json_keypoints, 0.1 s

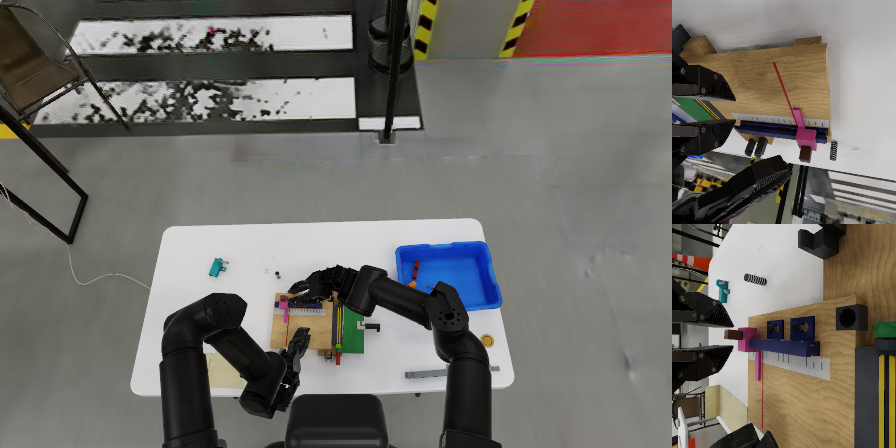R 488 140 105, 1 73 -69, -100 2 0, 21. L 376 97 79, 79 -27 -56, 59 4 81, 22. Camera 55 -30 1339, 49 2 -87, 1 -100 -2
{"right": {"points": [487.0, 53.3, 187.3, 509.0, 139.8, 104.6, 467.7, 140.7, 104.8]}, "left": {"points": [282.0, 129.0, 146.0, 388.4, 97.4, 96.0, 364.0, 95.7, 62.4]}}

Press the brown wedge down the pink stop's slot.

{"right": {"points": [487.8, 49.0, 195.0, 510.3, 136.1, 113.0, 468.8, 137.0, 113.0]}, "left": {"points": [281.8, 129.0, 146.1, 388.4, 97.4, 96.3, 363.5, 95.6, 62.0]}}
